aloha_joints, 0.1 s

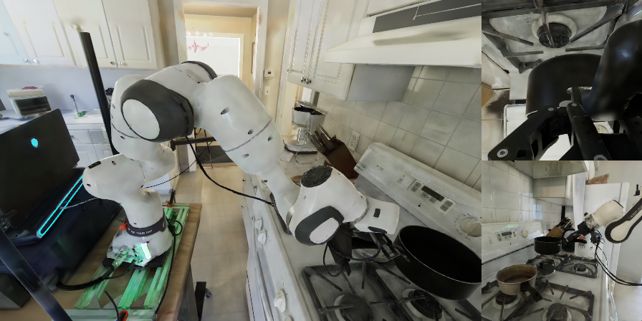R joints -41 29 23 -117 -36 192 16, 736 -162 163, 75 -1 -66, 2 100 0, 25. Camera 306 -519 614, 2 88 -47, 100 -1 3
[-0.723, 0.508, 0.405, -2.039, -0.627, 3.355, 0.285, 0.29]

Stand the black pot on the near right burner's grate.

[-0.669, 0.506, 0.357, -2.036, -0.600, 3.362, 0.291, 0.00]
